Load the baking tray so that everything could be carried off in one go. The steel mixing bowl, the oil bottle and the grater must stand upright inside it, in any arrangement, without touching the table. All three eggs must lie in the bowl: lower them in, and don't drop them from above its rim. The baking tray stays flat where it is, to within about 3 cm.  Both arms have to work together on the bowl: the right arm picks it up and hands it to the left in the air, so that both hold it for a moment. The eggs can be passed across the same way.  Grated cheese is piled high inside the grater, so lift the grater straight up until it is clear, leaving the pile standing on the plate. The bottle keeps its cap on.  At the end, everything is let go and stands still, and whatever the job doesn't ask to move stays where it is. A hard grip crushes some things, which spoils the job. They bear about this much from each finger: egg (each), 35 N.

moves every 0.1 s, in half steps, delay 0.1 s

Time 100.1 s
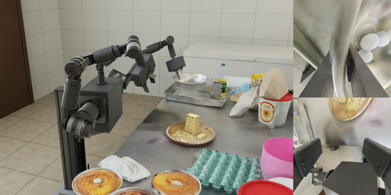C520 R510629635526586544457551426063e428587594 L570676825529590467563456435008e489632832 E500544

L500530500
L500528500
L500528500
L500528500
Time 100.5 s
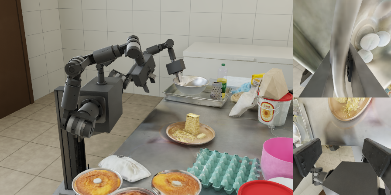C520 R510629635526586544457551426063e428587594 L570683825529590467562457435008e487635834 E500544

L500528500
L500520500
L500514500
L502514500
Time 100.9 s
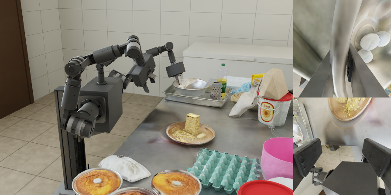C520 R510629635526586544457551426063e428587594 L570687825529590467563456435008e486639836 E500544

L500514502
L500514502
L500514500
L500514500
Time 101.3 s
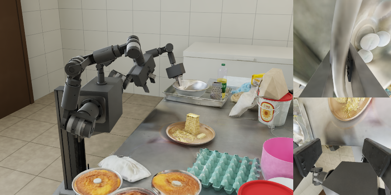C520 R510629635526586544457551426063e428587594 L570690825529590467562456435008e486640837 E500544

L500508500500500498524
L500502500500500500524
L500502502500500500511
hold
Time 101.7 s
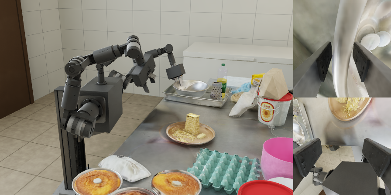C520 R510629635526586544457551426063e428587594 L571690825530589467562455436031e485641837 E500544

hold
hold
L497490505
L493478507
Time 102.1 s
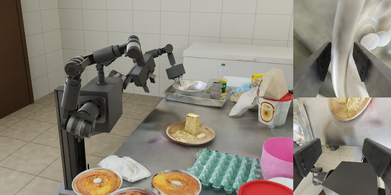C520 R510629635526586544457551426063e428587594 L570690825530589467562455436031e485641837 E500544

L491476508
L492476510
L492476510
L491476508
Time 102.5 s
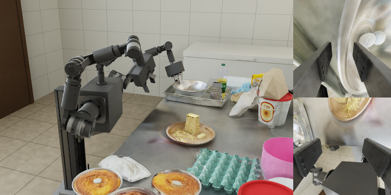C520 R510629635526586544457551426063e428587594 L568684827530590467562455436031e485639837 E500544

L495484505
L495484507
L494478509
L491476508
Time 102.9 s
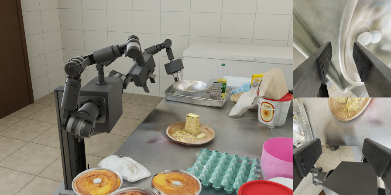C520 R510629635526586544457551426063e428587594 L567680829530589467562455436031e485636836 E500544

L491478508
L492476510
L492476510
L495484505
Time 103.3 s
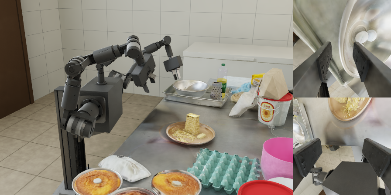C520 R510629635526586544457551426063e428587594 L565674831530589467562455436031e486634834 E500544

L498496500
hold
hold
hold
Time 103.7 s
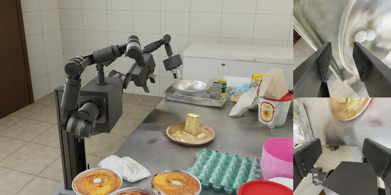C520 R510629635526586544457551426063e428587594 L565674831530589467562455436031e486633834 E500544

hold
hold
hold
hold
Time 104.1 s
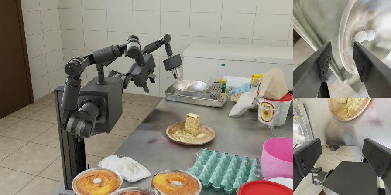C520 R510629635526586544457551426063e428587594 L565674831530589467562455436031e486633834 E500544

hold
hold
hold
hold
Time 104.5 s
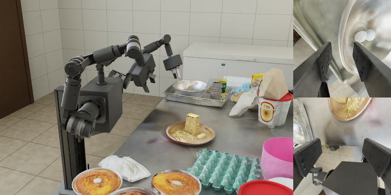C520 R510629635526586544457551426063e428587594 L565674831530589467562455436031e486633834 E500544

hold
hold
hold
hold
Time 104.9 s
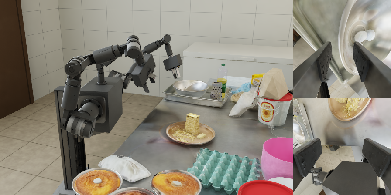C520 R510629635526586544457551426063e428587594 L565674831530589467562455436031e486633834 E500544

done
